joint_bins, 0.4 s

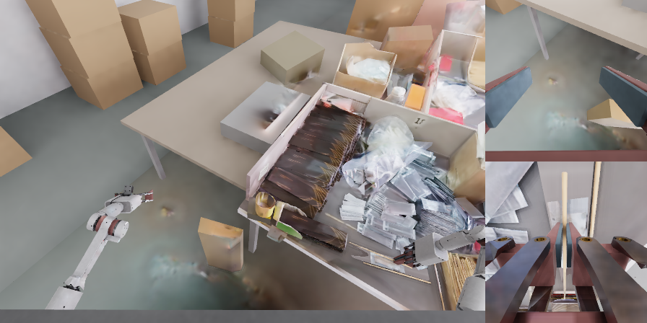R joints 107 -75 -45 -64 8 91 66, 421 -610 30, 8 18 -98, -92 40 0, 4. L joints -81 -88 101 -103 14 46 -19, 648 411 159, 75 3 -66, 3 -100 0, 78. Torso joints 644. Base. Camera 115 -2 955, 66 0 -75, 0 -100 0

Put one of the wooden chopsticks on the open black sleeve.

129 126 126 128 127 128 130 0 128 128 128 128 128 128 128 255 128 128 128 128
